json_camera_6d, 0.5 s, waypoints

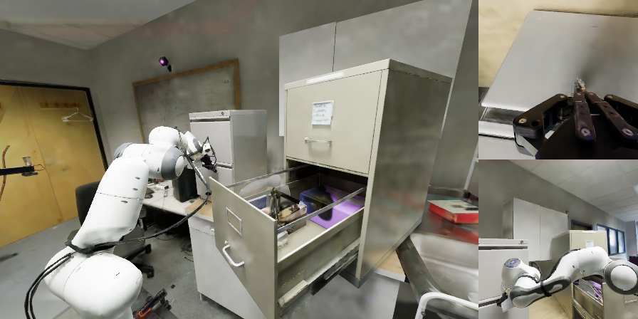R -163 82 1197, 47 66 59, -78 1 62, 0. Camera 638, -5 -97 -24
{"arm": {"position": [-0.163, 0.082, 1.197], "rotation": [-0.407, 0.752, -0.518, -0.782, 0.006, 0.624], "gripper": 0.000}}

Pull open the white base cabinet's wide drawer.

{"arm": {"position": [-0.191, 0.094, 1.165], "rotation": [-0.404, 0.755, -0.516, -0.784, 0.005, 0.621], "gripper": 0.000}}
